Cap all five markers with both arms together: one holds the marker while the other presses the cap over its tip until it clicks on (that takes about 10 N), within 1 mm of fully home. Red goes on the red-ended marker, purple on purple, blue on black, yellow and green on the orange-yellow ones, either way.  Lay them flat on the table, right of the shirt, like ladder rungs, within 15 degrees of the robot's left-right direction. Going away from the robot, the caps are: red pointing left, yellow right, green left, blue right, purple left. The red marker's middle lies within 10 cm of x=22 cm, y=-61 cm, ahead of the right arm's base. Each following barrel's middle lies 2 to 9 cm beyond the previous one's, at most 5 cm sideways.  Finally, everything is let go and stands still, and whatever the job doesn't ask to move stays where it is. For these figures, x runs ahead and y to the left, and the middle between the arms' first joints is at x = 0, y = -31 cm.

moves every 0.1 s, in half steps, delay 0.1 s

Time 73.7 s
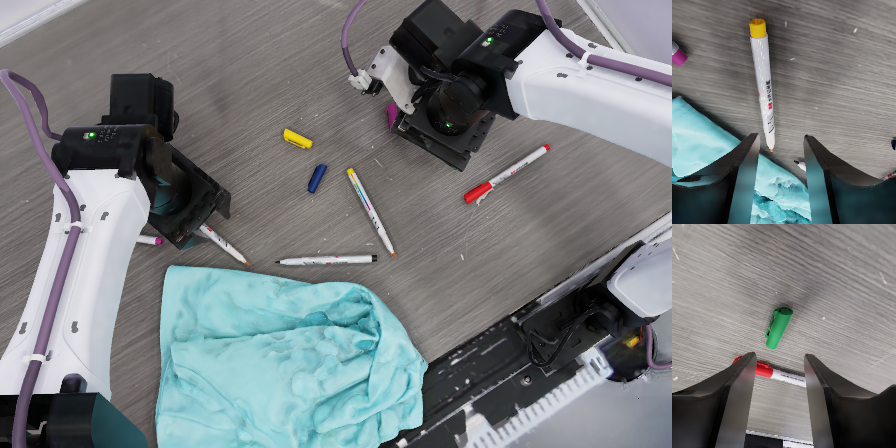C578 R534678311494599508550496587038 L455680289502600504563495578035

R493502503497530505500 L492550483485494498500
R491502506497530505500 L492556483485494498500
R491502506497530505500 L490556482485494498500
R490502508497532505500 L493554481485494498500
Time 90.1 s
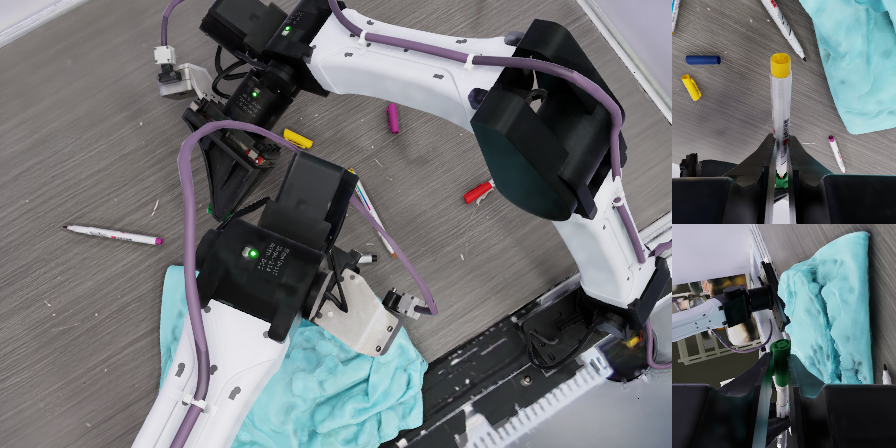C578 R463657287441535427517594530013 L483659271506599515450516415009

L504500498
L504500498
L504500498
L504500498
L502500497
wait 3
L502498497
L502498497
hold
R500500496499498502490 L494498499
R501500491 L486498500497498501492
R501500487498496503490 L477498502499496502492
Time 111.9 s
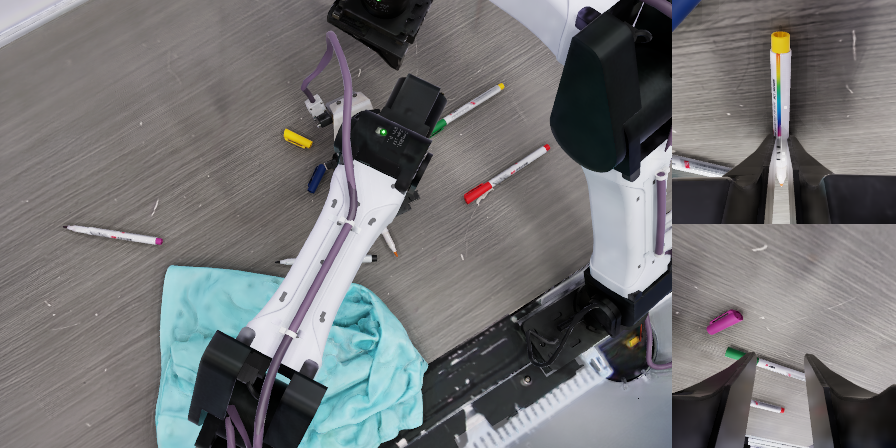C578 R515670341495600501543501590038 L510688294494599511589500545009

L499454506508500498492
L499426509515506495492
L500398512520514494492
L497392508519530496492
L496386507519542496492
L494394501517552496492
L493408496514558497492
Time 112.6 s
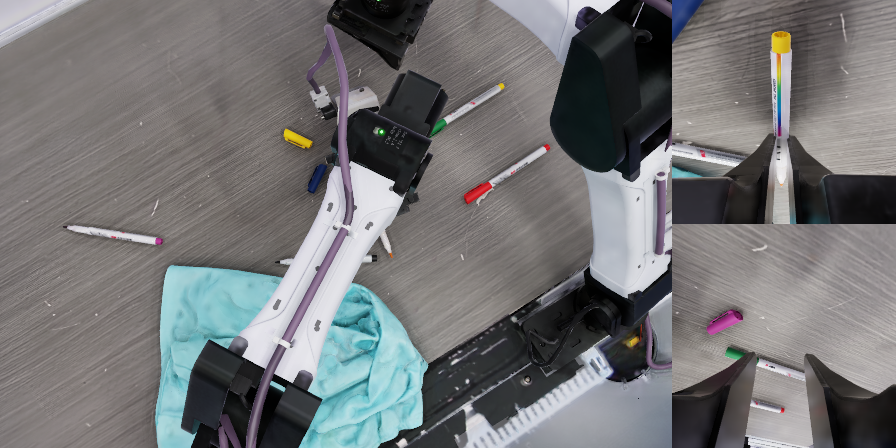C578 R515670341495600501543501590038 L510683294495599513594500535009

L492418490510562499492
L491424487508562498492
L495424490509564496492
L494422487509564496492
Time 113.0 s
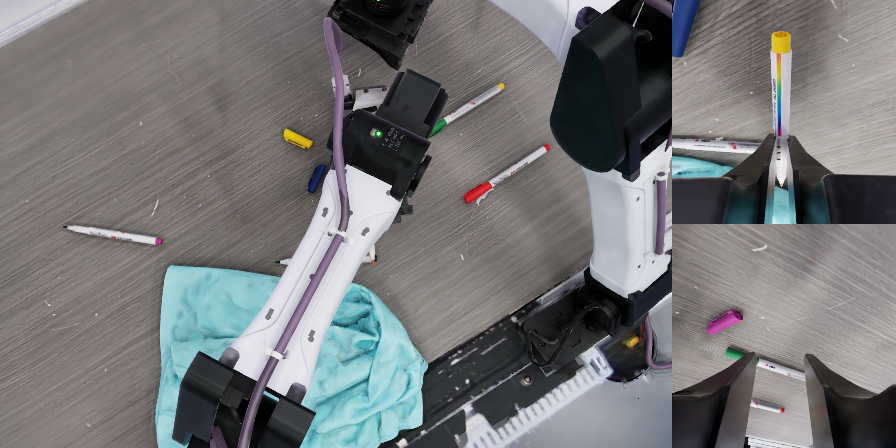C578 R515670341495600501543501590038 L508680291496599513600503509009

L496418491512564496492
L497418493515564495492
L500420493515564495492
L503422495516564493492
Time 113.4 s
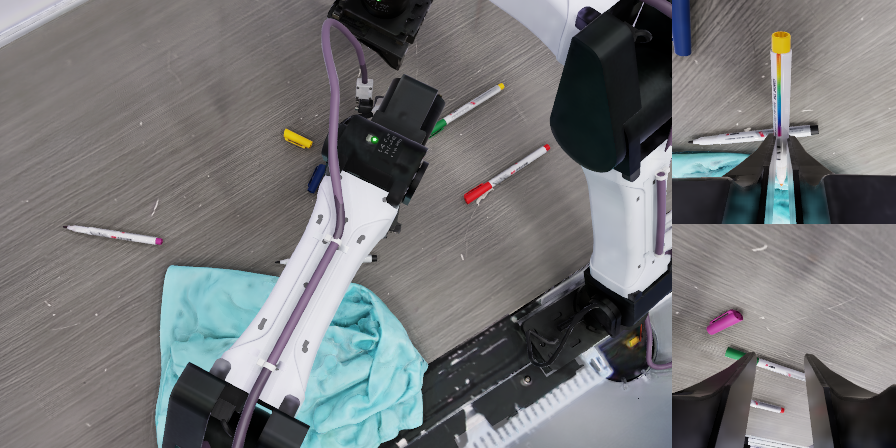C578 R515670341495600501543501590038 L505678287496599510598506481009

L507422500519566493492
L507424500519566493492
L507426500520566491492
L509426501520566491492
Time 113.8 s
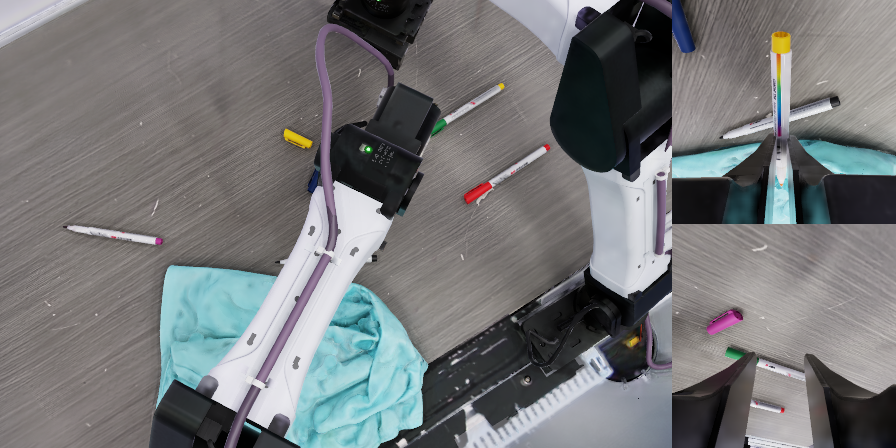C578 R515670341495600501543501590038 L502676283497600509587507452009

L512426500522566490492
L513426501522566490492
L513428501522566490492
L515428502524566489492
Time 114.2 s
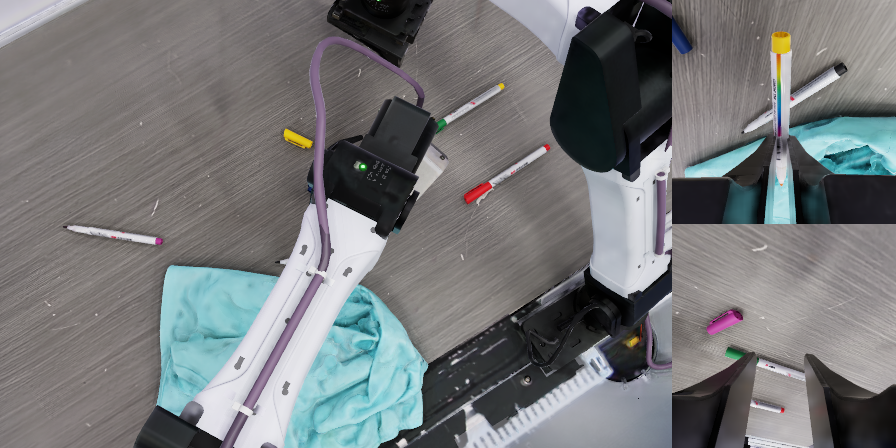C578 R515670341495600501543501590038 L500674280498599510573508432009

L513430501522566488492
L513432501522566488492
L515430502523566486492
L513432501523566486492
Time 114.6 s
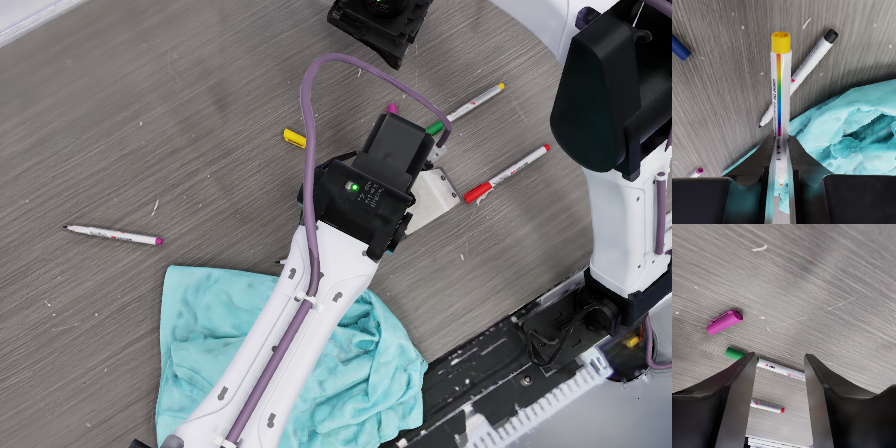C578 R515670341495600501543501590038 L498671277501599511551509415009

R481504488 L514434500523568486492
R465508476 L514434500523568486492
R442512464 L516436501523566486492
R424518452 L516436501524564484492
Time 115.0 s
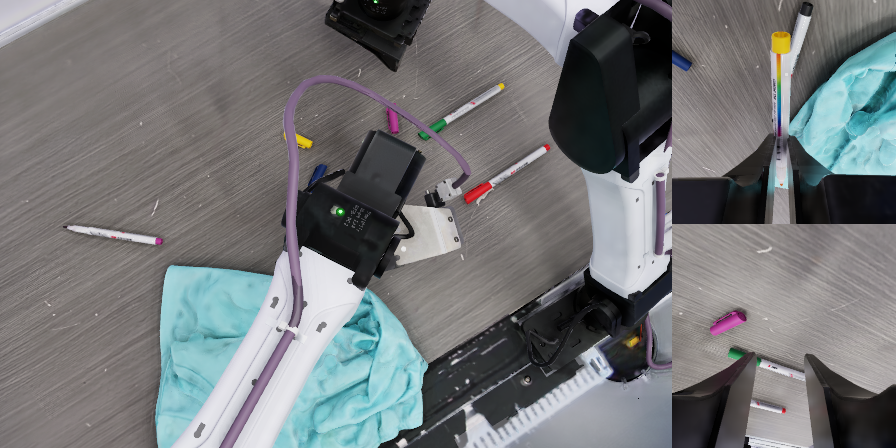C578 R512670339495600501542501591038 L496668273506599512521511403009

R438518464 L520440503522550483492
R439518466500508500500 L518442504521546482492
R435516469502510501500 L517442506521544482492
R432514469502510501500 L514446504520544484492
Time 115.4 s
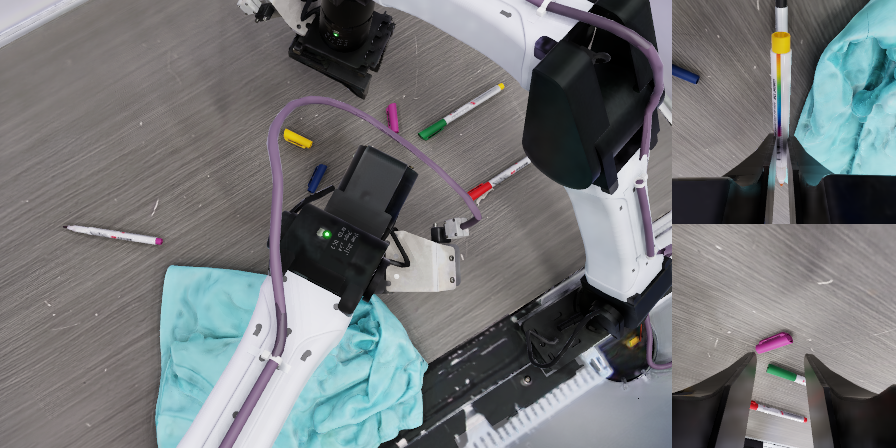C578 R502673332495600500540502592038 L496667271510599513499513401009

R427518459503508499500 L509444501520544484492
R425520451501508498500 L509442501520544484492
R433518456501508498500 L508442503521542482492
R443516462499510497500 L511444502519542481492
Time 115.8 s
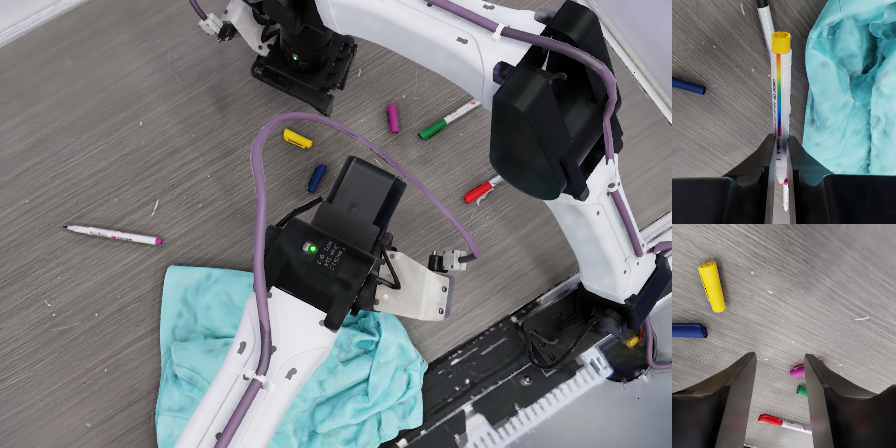C578 R491675326494600501539501592038 L495665269513598512483514402009

R457512471500510496500 L511446502518540483492
R466510474500510496500 L512448503518538483492
R478508479499510494500 L512450500515534483492
R489506484499508494500 L512452500515526483492
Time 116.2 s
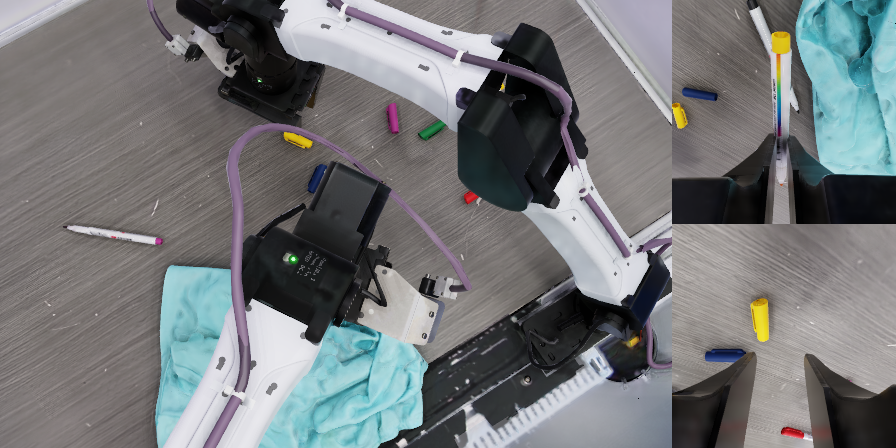C578 R482677321493600501540501592038 L494664268517598512468517407009

R491506487499508494500 L512452500515524483492
R492508486500506496500 L511454497512522484492
R490508486500506496500 L511452497513524482492
R488508485500504496500 L511452497513524482492
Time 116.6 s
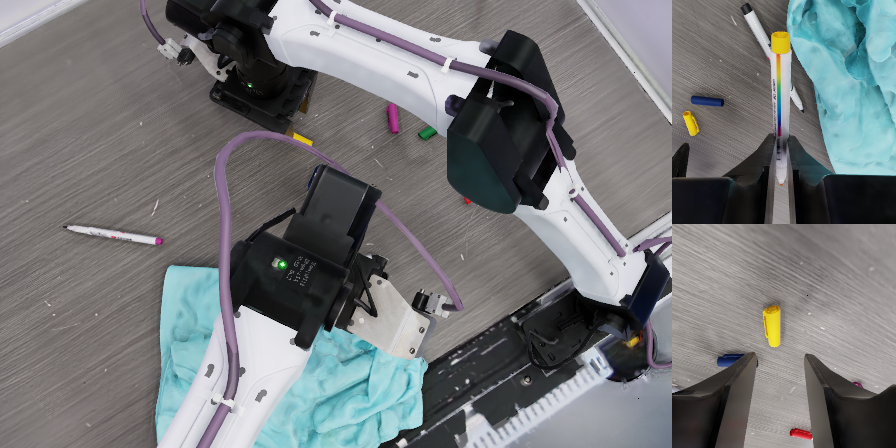C578 R480677319494600501542501591038 L493663268520597511458518411009

R487508487 L509452494512524484492
R489508488 L509452494512522484492
R496506491500504496500 L511452493511516486492
R500506496500506496500 L511456493508512486492
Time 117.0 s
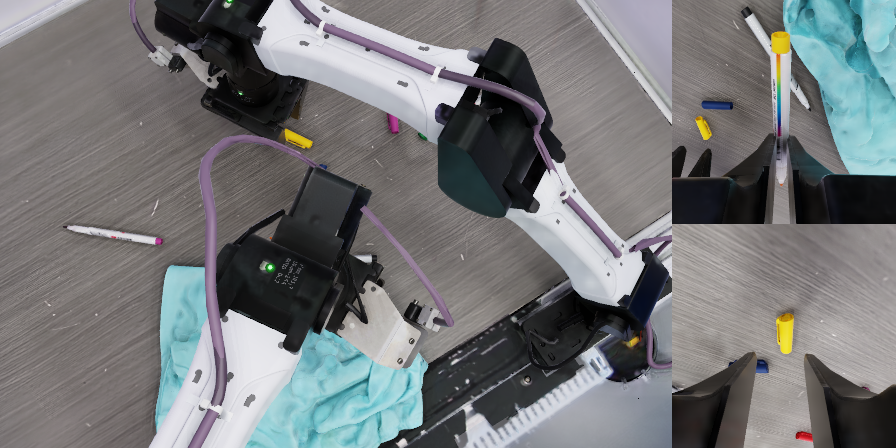C578 R477678318494600501541501591038 L492662268522597511451521416009

R504504498500506496500 L511458493508508486492
R504504498500506496500 L510458495508506486492
R503504499 L510458495508504486492
R503504499 L509462496507504488492
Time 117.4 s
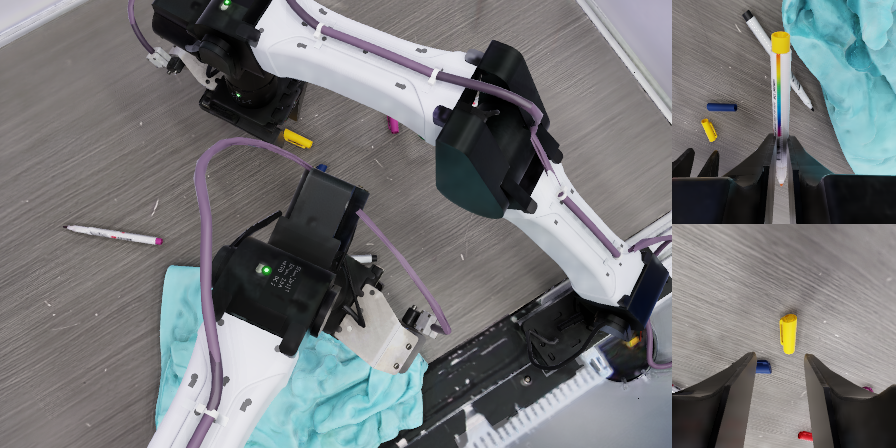C578 R477678317494600501542501591038 L493660268525596512449523417009

R503504499 L507474497505502492492
R504504498 L504492498
L501504498
L500508500
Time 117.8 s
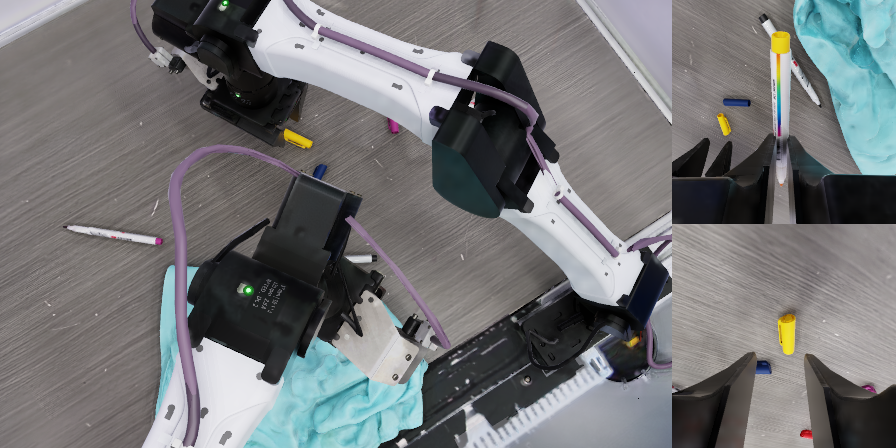C578 R478678318496600501544500590038 L494656267529595514449528419009

L497508501
L499506502
L499504502
L499504502
L499504502
L499504502
L499504502
L499504502
L499504502
L499504502
L499504502
hold
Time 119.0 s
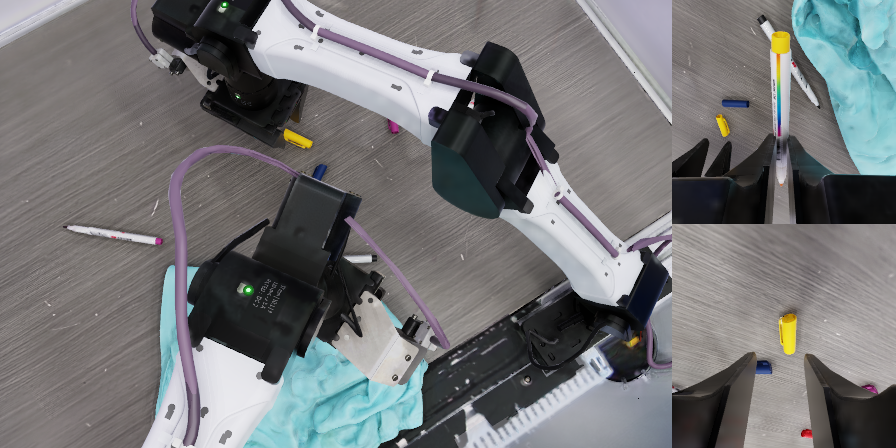C578 R478678317496600501544500590038 L494657267529595514449527418009

hold
R497496501
hold
hold
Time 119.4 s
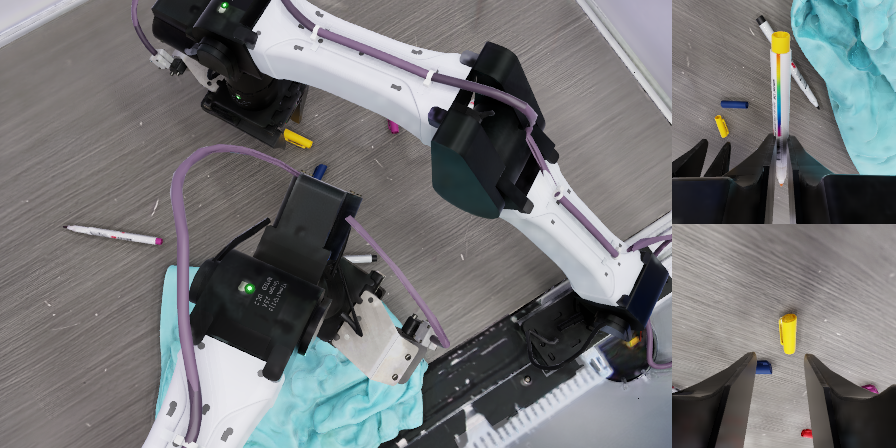C578 R478679317497600501544500590038 L494657267529595513449527418009

hold
R502510504498496499500
R506522509498492496500
R506522509498492496500
R507532504497492493500
R508540503495494492500
R508544503494496491500
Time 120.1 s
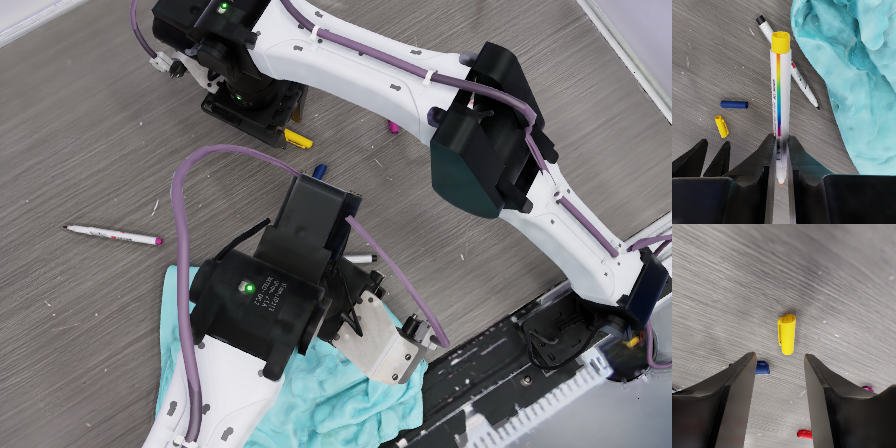C578 R478680317498600501541500591038 L494657267529595513449527418009

R508540503495496492500
R508536503495498492500
R505530503496498495500
R505530503496498495500
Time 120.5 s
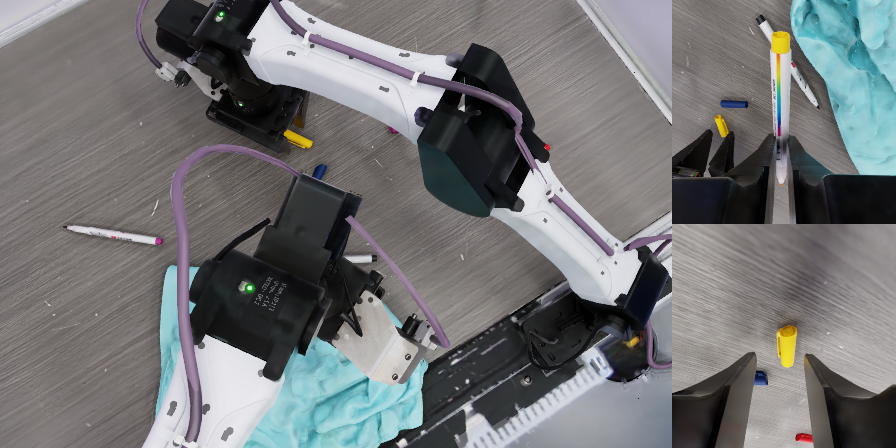C578 R479683317501600499541501591038 L494657267528595513449527418009

R508532503496498495500
R505528503496498495500
R505522503
R505520503
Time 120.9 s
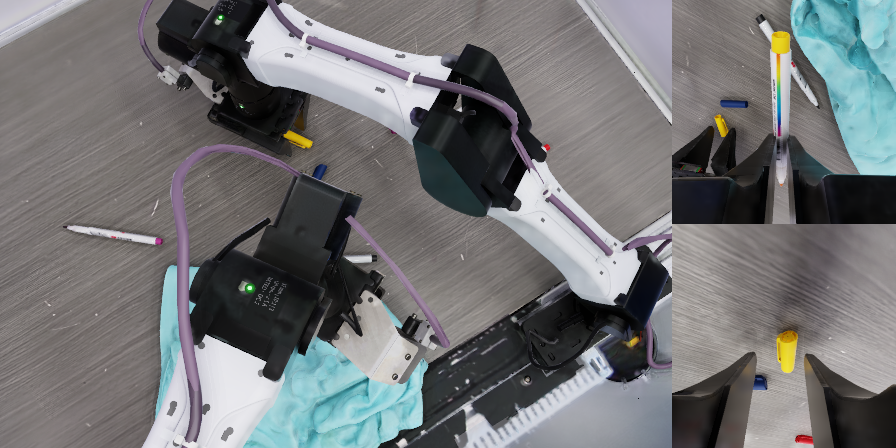C578 R480685317502600498541501591038 L494657267528595513449527418009

R504518505
R502514504
R502514504
R502512504
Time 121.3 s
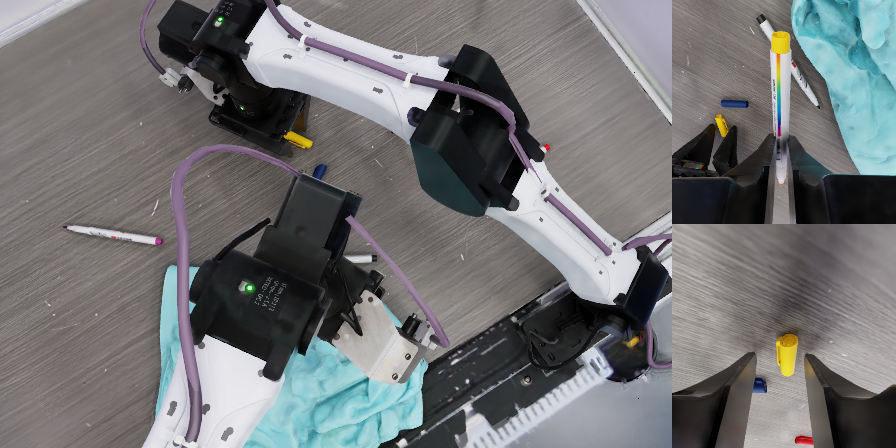C578 R480687317503600498540501592038 L494657267528595513449527418009

R500506504
R499498506
R500498504
hold
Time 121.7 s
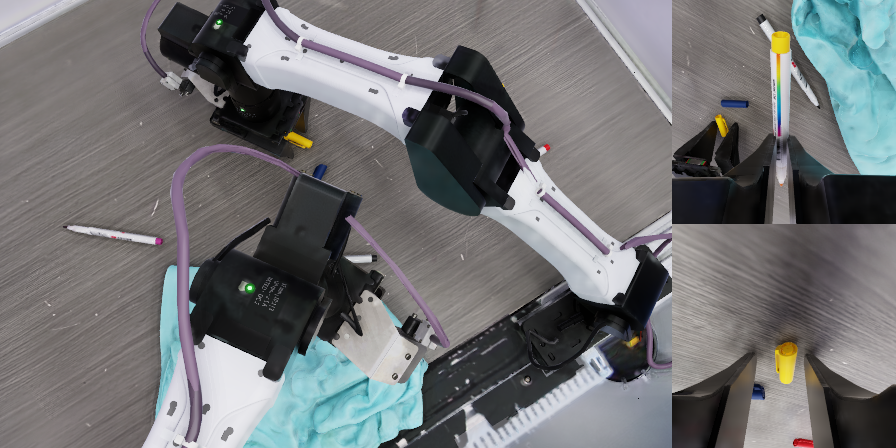C578 R480688317503600498540501592038 L494657267528595513449527418009

hold
hold
hold
hold
R500498500500500500462
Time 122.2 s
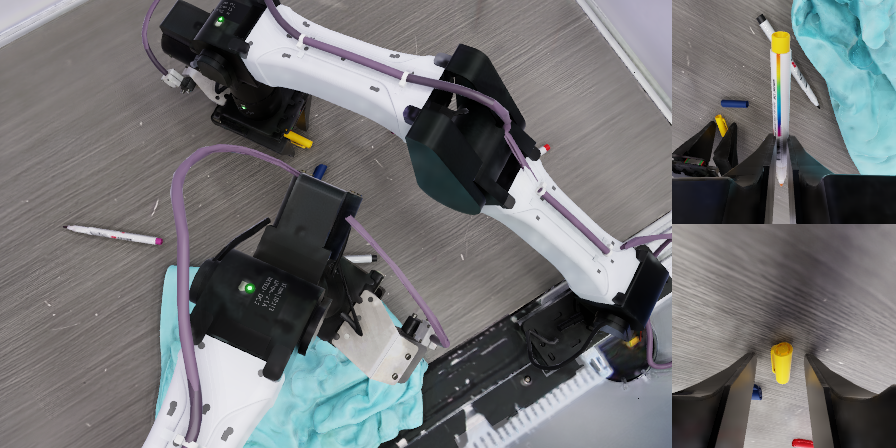C578 R480688318503600498540501592038 L494657267528595513449527418009

R500498500500500500462
R500498500500500500475
R500498500500500500488
R500498500500500500488
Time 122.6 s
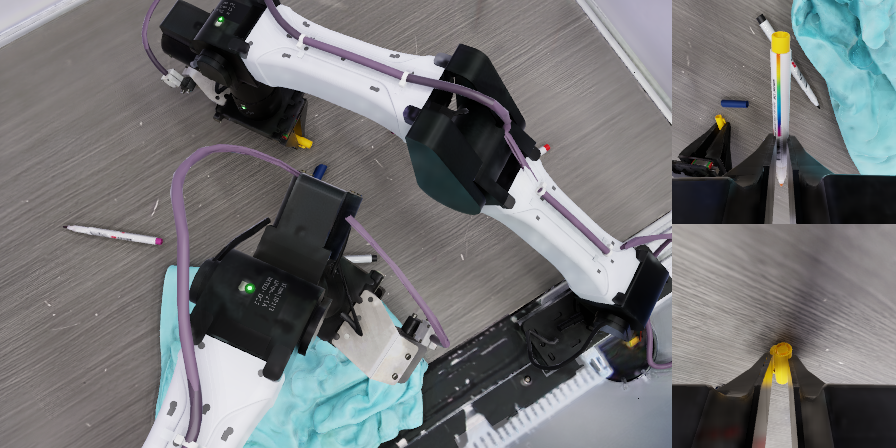C578 R480688318503600498540501592013 L494657267528595513449527418009

R500498500500500500488
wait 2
R494478501504500505490
R491458504506500509490
R486432503505502515490
R482406503505502522490
R475392487492506528490
R473388471477510533490
R473400457461512532490
R478420444451512529490
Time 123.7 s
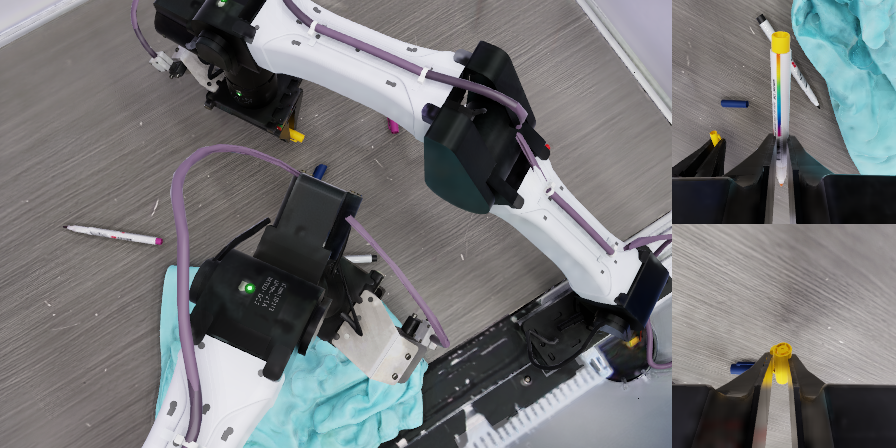C578 R477677317492599492541511591013 L494657267528595513449527418009

R484436436445510524490
R485450427441510522490
R485460422439508523490
R482466423437508522490
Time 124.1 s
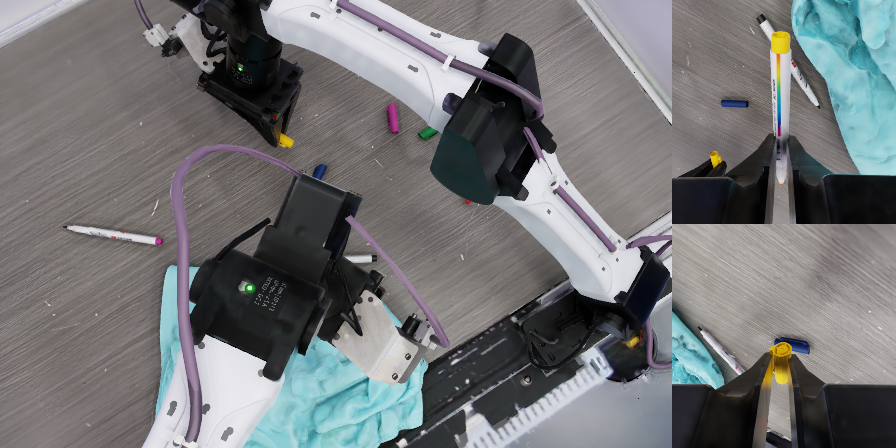C578 R475669311480594471542535584013 L494657267528595513449527418009

R481466425437508525490
R483462426437508525490
R483460426436508526490
R475446430440508531490
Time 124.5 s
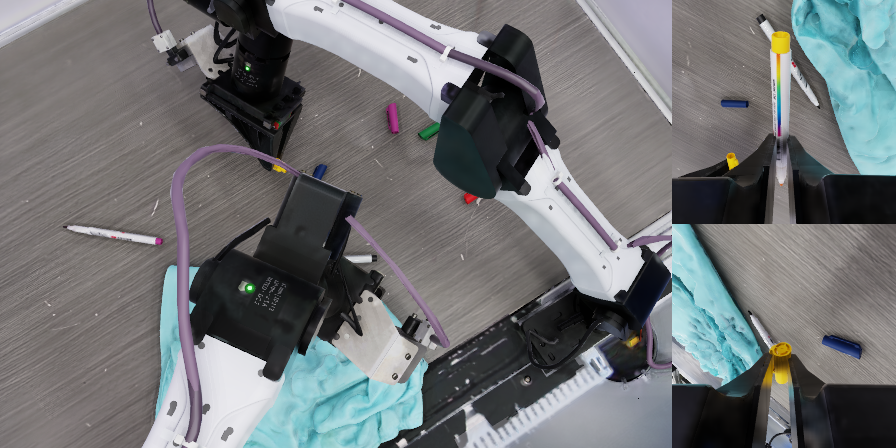C578 R474668304474583450542556571013 L494657267528595513449527418009

R469434436443508538490
R466424437446508542490
R467418439448506545490
R468418445454506544490
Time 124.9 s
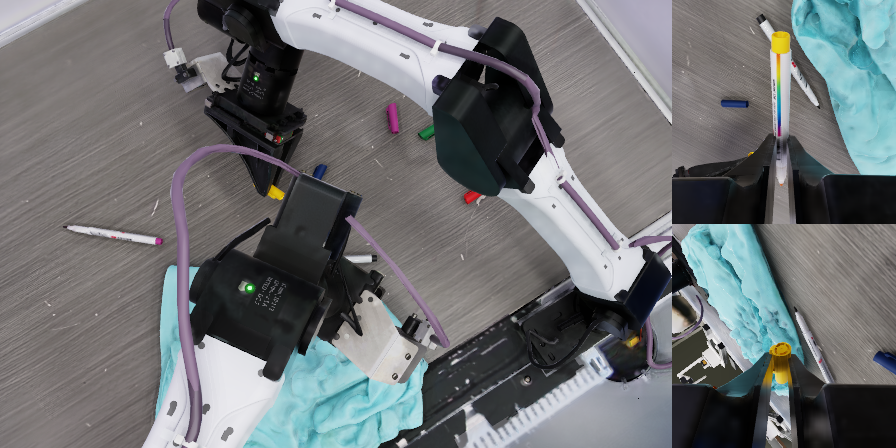C578 R473667296466565432539576553013 L494657267528595513449527418009

R473422453460506541490
R476430459466504535490
R478434463473502532490
R481438467478502528490
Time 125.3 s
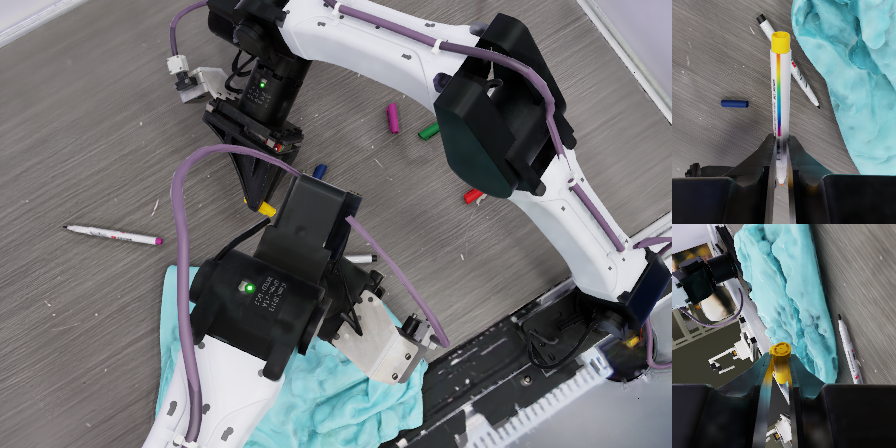C578 R471663291457547423529588537013 L494657267528595513449527418009

R485442464479500527490
R489444469482500522490
R489444469486498522490
R491448466488496519490
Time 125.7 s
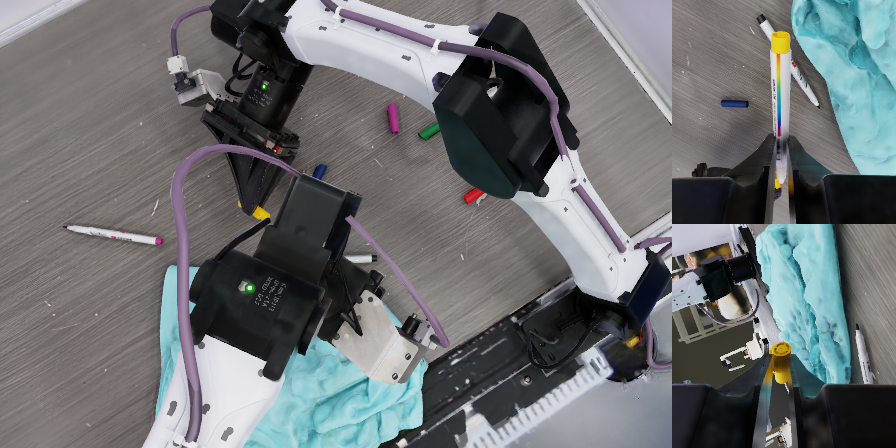C578 R470662289454540421525592531013 L494657267528595513449527418009

R493450465489496517490
R493452470490496515490
R496454476492498514490
R496454481493498515490
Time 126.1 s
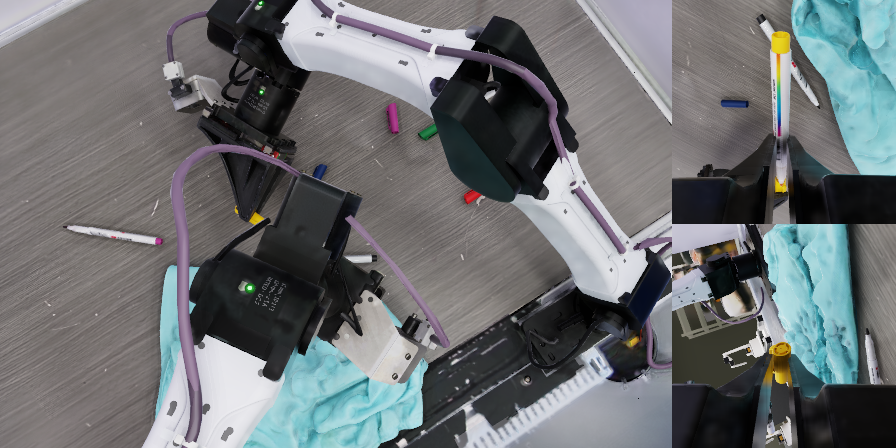C578 R469661287454538420524592530013 L494657267528595513449527418009

R497456482493498515490
R497456482493498515490
R496460483494498513490
R496470488496498510490
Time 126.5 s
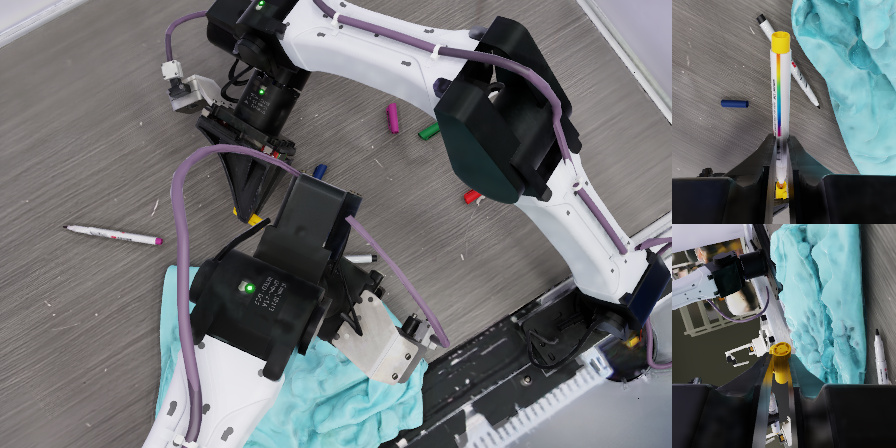C578 R469658286453535419521594528013 L494657267528595513449527418009

R497486493497500505490
hold
R501508503
R501506503
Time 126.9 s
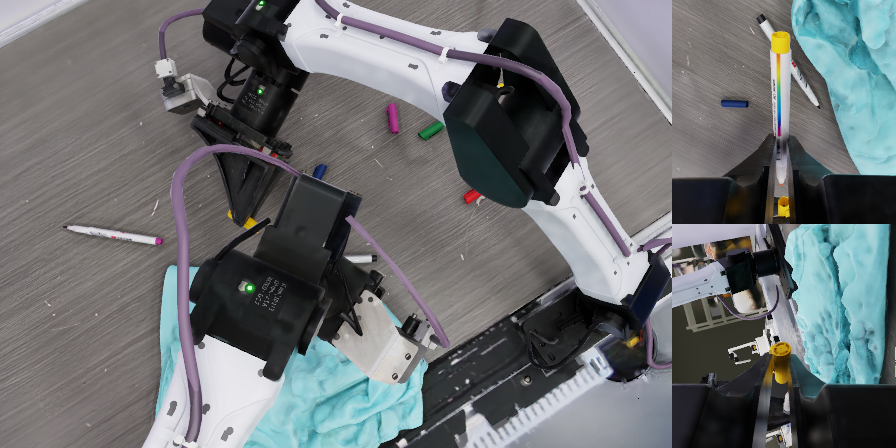C578 R469655285453532418517595527013 L494657267528595513449527418009

R501506503
R501506503
R502504501
hold
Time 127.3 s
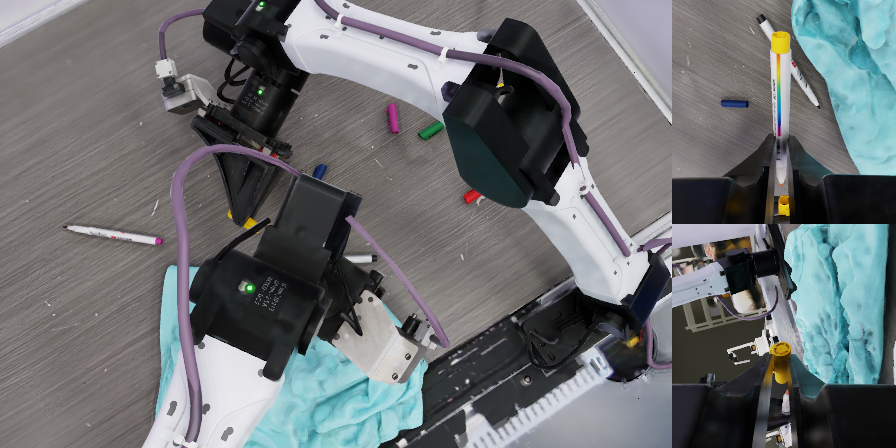C578 R469655285452532418517595527013 L494657267528595513449527418009

hold
hold
hold
hold
R500504500503500499490 L497500501
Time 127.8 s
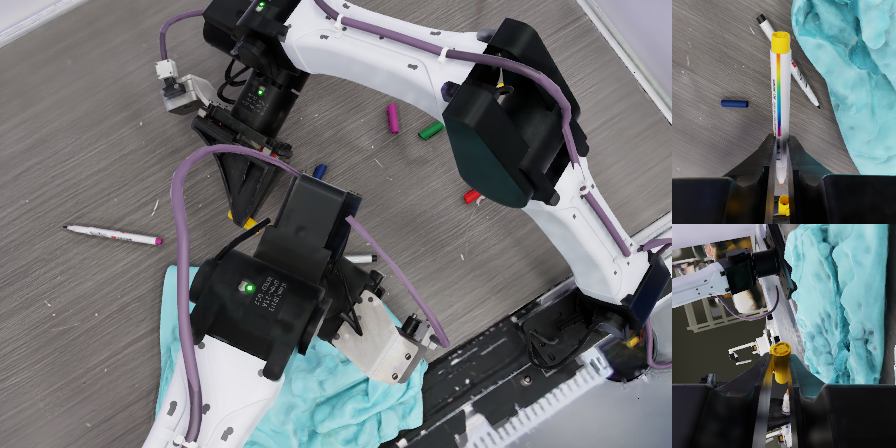C578 R469655285452532418518595526013 L494657267528595513449527418009

R502506501 L493500500
R502508501504498500490 L489500503501498503492
R501508503506498501490 L487500501
R501506503506498501490 L489498503
R501504503506498501490 L489498503
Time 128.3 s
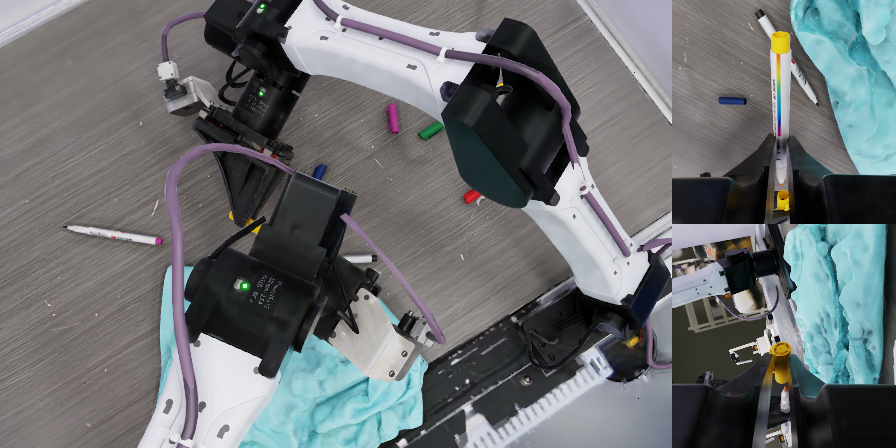C578 R469656285453532418518595526013 L492657267528595514450527418009

R501504503506498501490 L490498505
R501504503506498501490 L491498504
R501504503506498501490 L492498505
R502504501506498501490 L492498505
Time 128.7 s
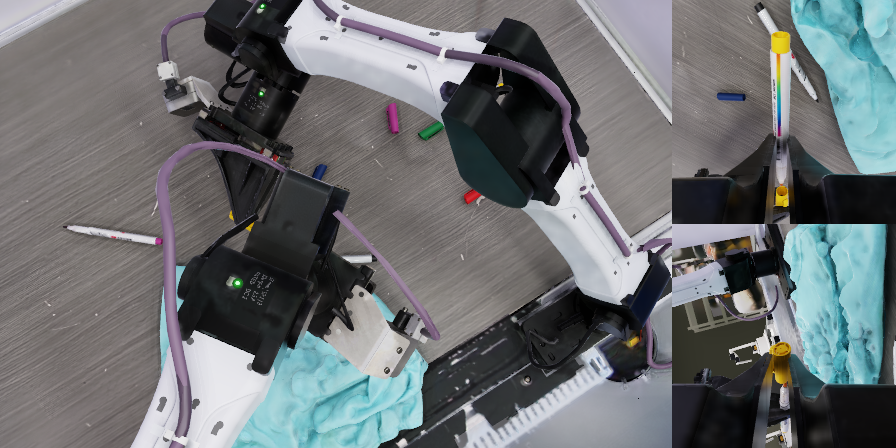C578 R469656285453532418517595527013 L491657268528595514450527417009

L492498505
L492498505502500501492
R502498501 L492498505
L492498505
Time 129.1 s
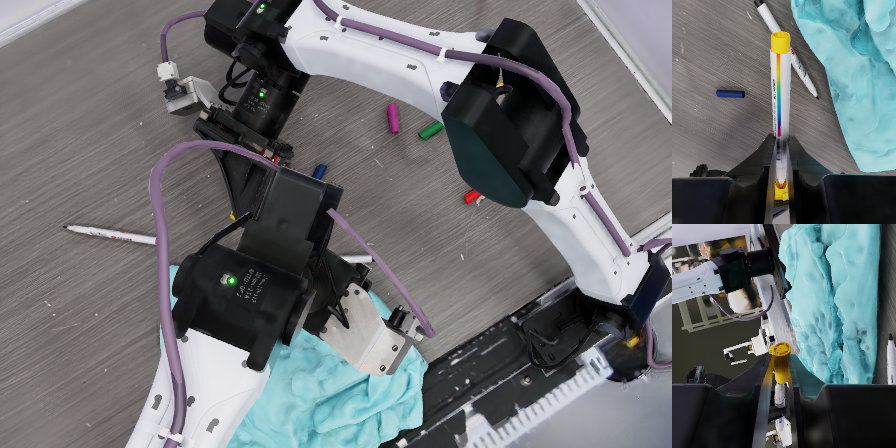C578 R469657285453533418517594529013 L490657268528595514450527417009

L492496505
L492496505
L492498505
L492498505
L492498505
L495498504
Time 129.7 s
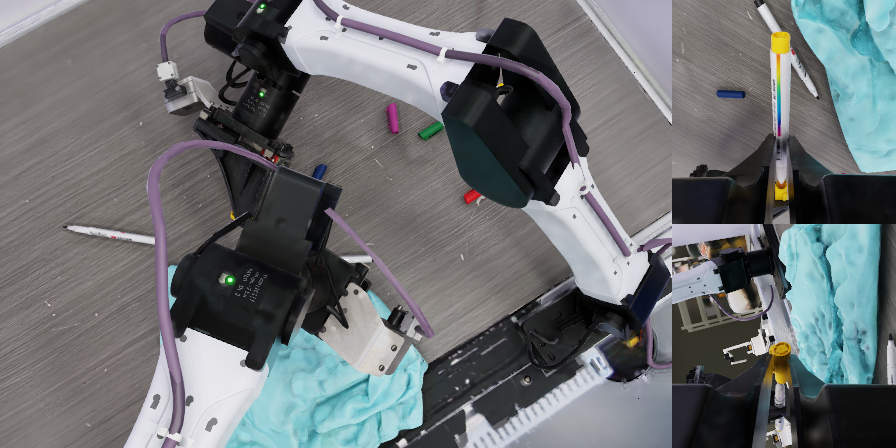C578 R469656285453533418516594529013 L490657269528595514450527418009

L496498502
hold
hold
hold
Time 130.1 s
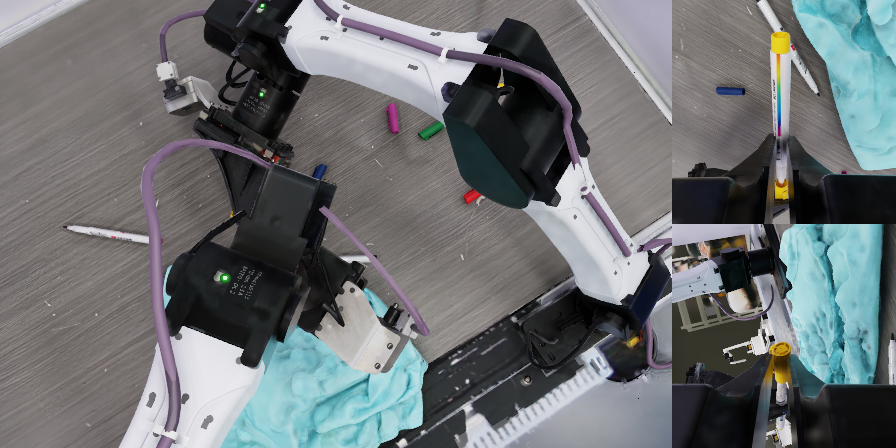C578 R469656285453533418516594529013 L489657269528595515450527418009

hold
hold
hold
L503498499
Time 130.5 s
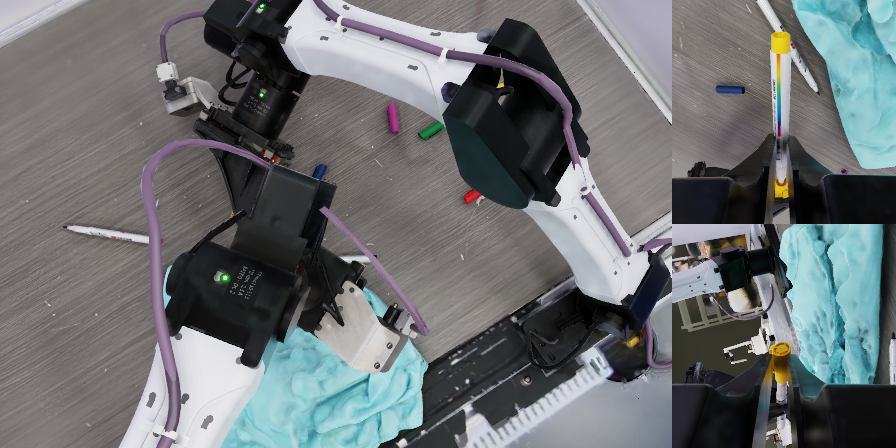C578 R470656284453533418517594529013 L489657269527595515450527418009

L503498499
hold
hold
L503498499
L503498499
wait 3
R499500497499498502490 L493498503
R500500493 L485498505502498501492
R500500488499496502490 L477498507501496503492
R500502486497496501490 L471498508
R501502484497494501490 L463500510501494503492
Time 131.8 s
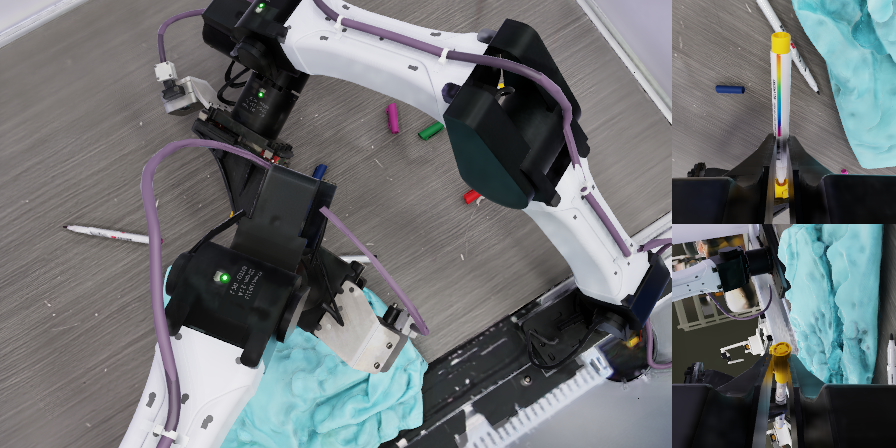C578 R469656284454534418516594530013 L488657269527595515451527417009

R501502484497494501490 L460500511501494503492
R500502488 L458500511500492507492
R501504494 L456500510503492511492
R506504490492498495490 L442498513506490518492
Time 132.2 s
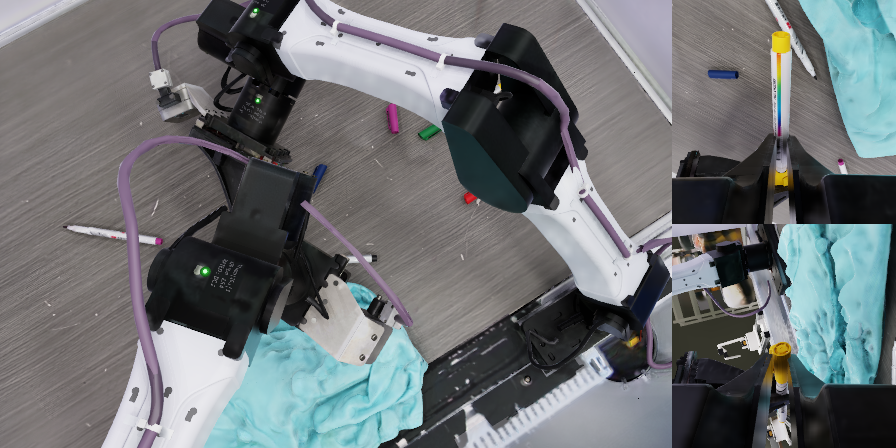C578 R469656282456534417514594532013 L484657271524596516452526417009

R512506484489500488490 L429496519508486524492
R519504477486498482490 L412494523509482531492
R528504470481498474490 L393492528512478538492
R532504468480498471490 L384490531514476542492
